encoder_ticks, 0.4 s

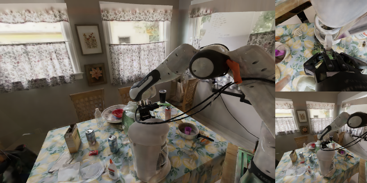R joints 8 37 -12 -97 17 110 20, 570 23 167, -37 19 -91, 50 87 -3, 26. Camera 158 552 722, 63 -68 -36, -75 -66 -7
2138,2475,1917,949,2242,3299,2274,26

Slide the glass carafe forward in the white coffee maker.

2135,2452,1918,914,2249,3328,2274,0
